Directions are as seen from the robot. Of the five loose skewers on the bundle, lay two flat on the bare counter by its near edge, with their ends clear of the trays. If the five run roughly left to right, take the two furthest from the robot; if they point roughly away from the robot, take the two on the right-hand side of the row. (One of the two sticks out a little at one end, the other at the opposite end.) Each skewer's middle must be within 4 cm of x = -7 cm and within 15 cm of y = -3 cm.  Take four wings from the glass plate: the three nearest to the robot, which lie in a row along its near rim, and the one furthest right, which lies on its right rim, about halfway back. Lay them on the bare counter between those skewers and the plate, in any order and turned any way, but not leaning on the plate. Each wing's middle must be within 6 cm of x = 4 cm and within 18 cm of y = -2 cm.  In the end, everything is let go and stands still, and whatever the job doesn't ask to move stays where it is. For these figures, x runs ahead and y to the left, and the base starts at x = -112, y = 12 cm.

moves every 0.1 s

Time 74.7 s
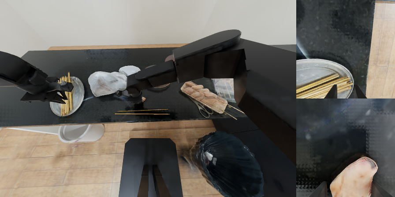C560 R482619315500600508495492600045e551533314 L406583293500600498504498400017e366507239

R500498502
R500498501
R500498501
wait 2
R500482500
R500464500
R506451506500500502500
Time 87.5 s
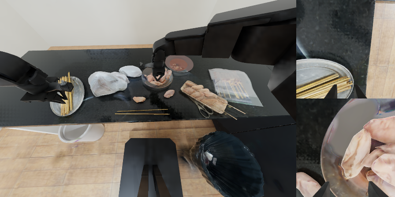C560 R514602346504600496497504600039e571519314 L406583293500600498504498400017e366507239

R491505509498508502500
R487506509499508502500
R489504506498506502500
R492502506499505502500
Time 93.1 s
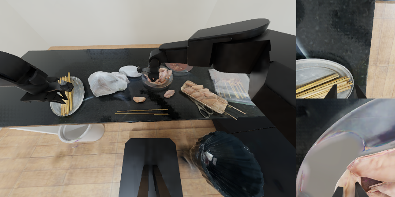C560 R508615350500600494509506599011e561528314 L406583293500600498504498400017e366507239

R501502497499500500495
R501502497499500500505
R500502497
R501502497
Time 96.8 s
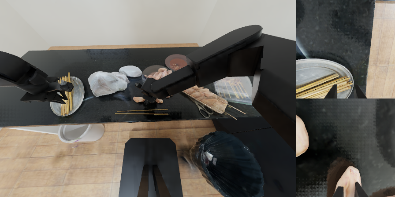C560 R509618320518595527550467580015e562532314 L406583293500600498504498400017e366507239

R498498505502500501524
R499497503501500500514
R498494504
R497494505
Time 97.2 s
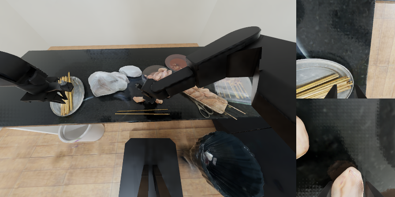C560 R509619320519594527550467580033e562532314 L406583293500600498504498400017e366507239

R497494505
R497495503
R498495503
R499496503
R500497502
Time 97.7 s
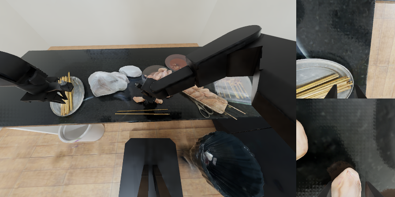C560 R508618321518594528550467580033e561532314 L406583293500600498504498400017e366507239

hold
hold
R500482501
R500465500
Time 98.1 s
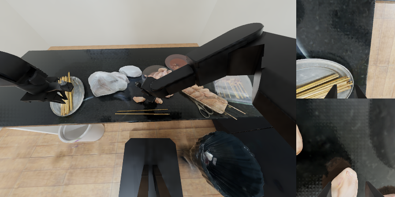C560 R508614322520594529550465579033e562529314 L406583293500600498504498400017e366507239

R499461502499492501500
R500472498496484500500
R511483501495484499500
R515485505495484499500
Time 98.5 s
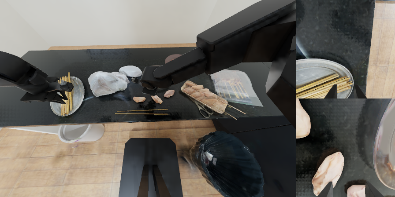C560 R507604323513595529529468590033e566517314 L406583293500600498504498400017e366507239

R517487510495485499500
R517490513495485499500
R520495517496486498500
R522498523497488498500e527499494
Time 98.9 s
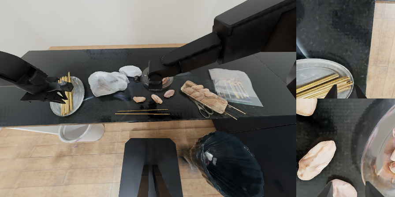C560 R511599327507596525501474597033e572510313 L406583293500600498504498400017e366507239

R524500523497487497500e527504494
R520503521496488500500
R519504520496487499500
R520502522496487498500
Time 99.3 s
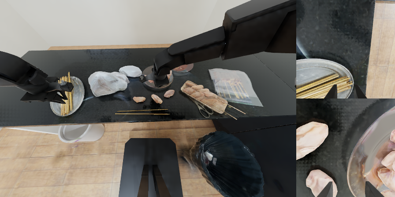C560 R515600332502598519475482595033e578510311 L406583293500600498504498400017e366507239

R523499526498487498500e513501497
R524499526498487498500e514505497
R519502522496488500500
R519505520496487498500
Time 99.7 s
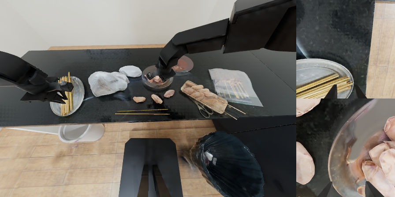C560 R522599341501599516451486586033e580508311 L406583293500600498504498400017e366507239

R517503519496487499500
R516501520497486499500e501506501
R512499520497485499500e499507501
R508501517496486500500
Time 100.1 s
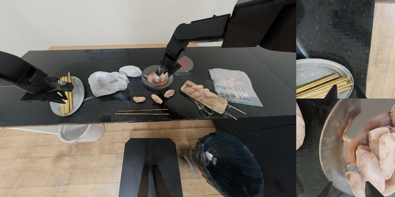C560 R529598349500599512431491571033e580508311 L406583293500600498504498400017e366507239

R509506513495485499500
R509506511494485500500
R509505512494485499500
R512506511496485497500
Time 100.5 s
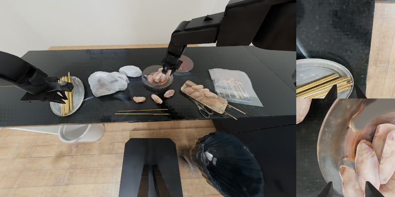C560 R532600354497600504417495555033e576508312 L406583293500600498504498400017e366507239

R510501509499491497500
R510503507498492498500
R509507507498490498500e498507501
R510509506498491497500e500511502
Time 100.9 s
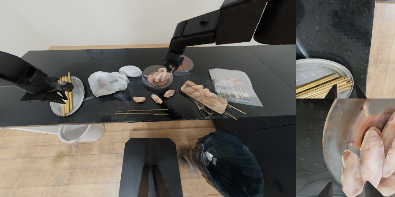C560 R536600359501600503408500538033e572506312 L406583293500600498504498400017e366507239

R502510500497496501500
R505514497
R502512497
R501514497
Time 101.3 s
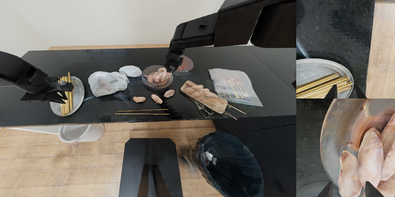C560 R536601359500600502407499537033e572507313 L406583293500600498504498400017e366507239

R500515496e504519501
R499514496e505519501
R496511493497501503500
R503506497
